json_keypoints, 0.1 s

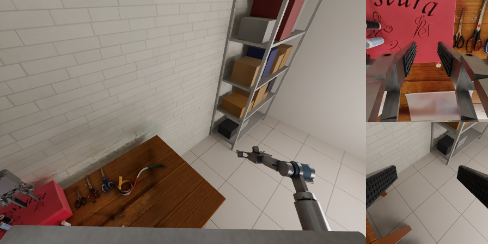R 628 -382 196, 75 3 -67, 3 -100 -1, 93. L 313 711 201, 0 -1 -100, 67 -74 1, 36. Base. Camera 49 3 941, 75 0 -66, 1 -100 1
{"right": {"points": [538.2, -385.4, 276.3, 625.8, -325.7, 196.8, 629.3, -438.2, 195.9]}, "left": {"points": [312.7, 712.2, 320.8, 331.8, 690.6, 201.0, 294.3, 732.1, 200.6]}, "base": [0.0, 0.0, 0.000]}

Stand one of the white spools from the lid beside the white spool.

{"right": {"points": [538.3, -385.3, 276.5, 625.9, -325.6, 196.9, 629.4, -438.1, 195.9]}, "left": {"points": [267.2, 746.4, 326.4, 286.9, 724.7, 206.5, 248.4, 767.0, 206.2]}, "base": [0.0, 0.0, 0.001]}
